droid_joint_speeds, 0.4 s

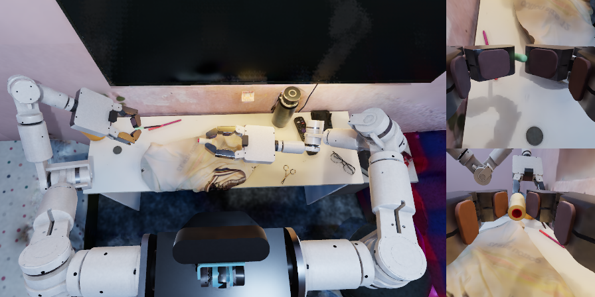R joints -13 76 -49 -61 62 -66 24, 461 50 176, 8 99 9, 100 -8 1, 26. L joints -135 -70 94 -90 -71 120 56, 528 326 135, -1 -63 -78, -100 3 -2, 4. Camera 41 -1 1181, 36 -2 -93, -3 -100 0

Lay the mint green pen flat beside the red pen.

[0.00, 0.00, 0.00, 0.00, 0.00, 0.00, 0.00, 0.74, 0.02, -0.05, 0.07, 0.07, 0.01, -0.05, 0.20, 0.96]
